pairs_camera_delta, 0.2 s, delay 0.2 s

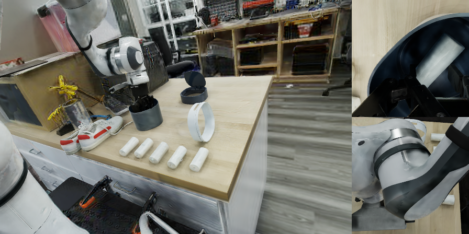R -132 9 891, 16 93 32, 42 -36 83, 48. Camera 433, -22 -85 -48

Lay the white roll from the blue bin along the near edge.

position x=-3 y=+6 z=+6 rotation rx=+1.3 ry=-1.0 rz=+0.1 grip=-1
